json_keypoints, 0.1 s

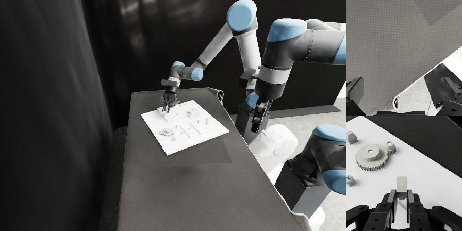R 575 -235 68, 37 65 -66, 87 -49 -1, 11. L 325 253 311, 0 0 -100, -66 -75 0, 85. Camera 672 709 696, -12 -81 -57, -99 15 -1
{"right": {"points": [531.4, -313.0, 148.0, 561.6, -227.1, 68.4, 588.8, -242.6, 68.1]}, "left": {"points": [324.8, 252.7, 431.4, 290.5, 213.5, 311.2, 359.7, 292.4, 311.5]}}

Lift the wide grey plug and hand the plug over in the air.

{"right": {"points": [527.2, -305.1, 151.1, 556.1, -217.0, 74.3, 574.7, -225.5, 74.2]}}
